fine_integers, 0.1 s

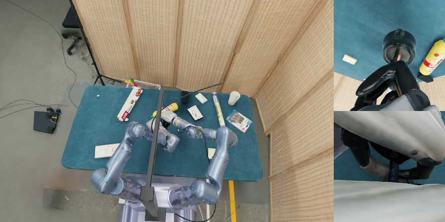R 437 16 206, -44 42 -79, 71 70 -3, 0, tips -16 104 93, -38 112 126, -35 80 77, -48 80 63, -63 76 56. L 419 31 204, 22 -49 -85, 79 59 -14, 0, tips 7 103 89, 32 113 127, 34 76 83, 44 79 65, 61 78 58. Camera -150 -47 1398, 51 3 -86, 10 -100 2
43651,1550,20632,-9809,-23063,-3038,13,-1551,10411,9339,-3813,11180,12554,-3511,7970,7692,-4766,8006,6309,-6335,7644,5630,41873,3110,20394,11496,24092,-4984,0,665,10284,8927,3176,11302,12691,3420,7610,8285,4400,7947,6545,6073,7752,5822

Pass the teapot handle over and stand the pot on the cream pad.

43642,1702,21196,-9798,-23059,-3072,0,-1551,10411,9341,-3809,11162,12545,-3511,7970,7692,-4766,8006,6309,-6335,7644,5630,41888,3111,20407,11498,24087,-4980,0,675,10283,8958,3166,11230,12656,3419,7610,8285,4400,7947,6545,6071,7752,5820
